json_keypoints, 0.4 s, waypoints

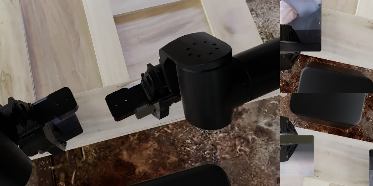R 325 -32 60, -3 6 -100, 98 21 -2, 20. L 304 222 51, 0 -8 -100, -97 -22 1, 20. Camera 163 48 797, 27 -7 -96, -25 -97 0
{"right": {"points": [328.7, -39.4, 180.0, 305.6, -36.2, 60.6, 344.5, -27.8, 60.0]}, "left": {"points": [303.7, 231.1, 170.3, 284.6, 217.5, 50.9, 323.6, 226.5, 50.4]}}

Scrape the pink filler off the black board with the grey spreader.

{"right": {"points": [353.2, -95.3, 251.5, 337.4, -61.0, 137.2, 357.2, -63.3, 135.5]}, "left": {"points": [302.3, 153.3, 177.9, 295.4, 119.5, 62.5, 315.2, 122.4, 62.2]}}
